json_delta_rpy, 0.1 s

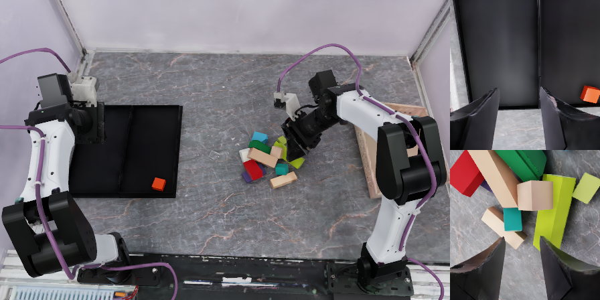R 319 -126 71, -2 58 -81, 79 -49 -37, 37. L 301 385 159, 56 1 -83, 1 -100 0, 41. Camera -184 24 955, 50 3 -87, 4 -100 -1

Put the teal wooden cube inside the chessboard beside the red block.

{"left": {"position": {"x": 1.1, "y": 0.5, "z": 0.6}, "rotation": {"roll": 0.1, "pitch": -0.4, "yaw": -0.2}, "grip": 0.50}}
